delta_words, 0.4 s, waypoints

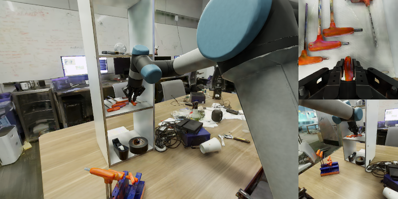R -101 241 793, -22 90 38, 88 1 48, 16. Camera 613, 0 30 96, 100 1 0

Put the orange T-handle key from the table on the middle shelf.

R left 9 down 2 away 17 tipaway 2 ccw 4 close 16
